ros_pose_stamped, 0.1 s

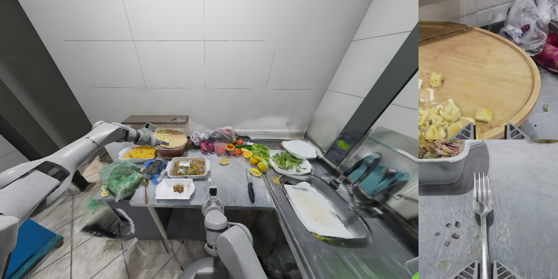R 449 7 34, 73 2 -68, 2 -100 0, 10. L 768 338 190, 67 -35 -65, -46 -89 0, 25. Base. Camera 57 25 681, 84 -1 -54, 0 -100 0
right_pose: {position: {x: 0.4487, y: 0.0075, z: 0.0336}, orientation: {x: -0.916, y: -0.010, z: -0.401, w: 0.005}}
right_gripper: {position: 0.0096}
left_pose: {position: {x: 0.7678, y: 0.3377, z: 0.1898}, orientation: {x: 0.883, y: -0.217, z: 0.403, w: 0.102}}
left_gripper: {position: 0.0252}
base: {forward: 0.0000, left: 0.0000, turn_left: 0.000}

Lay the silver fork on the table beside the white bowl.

right_pose: {position: {x: 0.4549, y: 0.0159, z: 0.0269}, orientation: {x: -0.918, y: -0.001, z: -0.397, w: 0.003}}
right_gripper: {position: 0.0000}
left_pose: {position: {x: 0.7725, y: 0.3401, z: 0.1883}, orientation: {x: 0.877, y: -0.235, z: 0.404, w: 0.109}}
left_gripper: {position: 0.0260}
base: {forward: 0.0000, left: 0.0002, turn_left: 0.000}
